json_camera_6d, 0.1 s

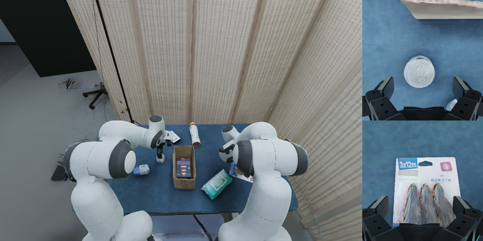R 418 294 1138, 46 75 48, -40 65 -64, 84. L -136 214 1149, 0 69 73, 0 73 -69, 77. Camera 1085, 0 -70 -72
{"right": {"position": [0.418, 0.294, 1.138], "rotation": [0.796, -0.103, -0.597, -0.399, 0.652, -0.645], "gripper": 0.084}, "left": {"position": [-0.136, 0.214, 1.149], "rotation": [1.000, -0.004, 0.002, 0.004, 0.726, -0.688], "gripper": 0.077}}

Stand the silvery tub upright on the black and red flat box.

{"right": {"position": [0.418, 0.294, 1.138], "rotation": [0.796, -0.103, -0.597, -0.399, 0.653, -0.644], "gripper": 0.085}, "left": {"position": [-0.142, 0.217, 1.159], "rotation": [1.000, 0.000, 0.007, 0.005, 0.718, -0.696], "gripper": 0.078}}
